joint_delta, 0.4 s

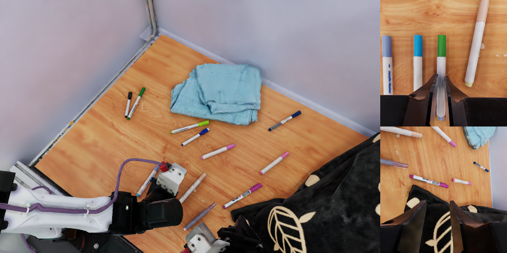R joints 57 63 38 -7 13 -44, 234 -62 163, 63 57 -54, 73 -18 66, 33. L joints -53 83 29 -4 -36 -42, 226 132 21, 71 2 -71, 1 -100 -2, 11. Camera 148 2 772, 36 24 -90, 54 -84 -1

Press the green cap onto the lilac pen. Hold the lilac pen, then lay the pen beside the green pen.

R500500500500500500499 L500500500500500499513
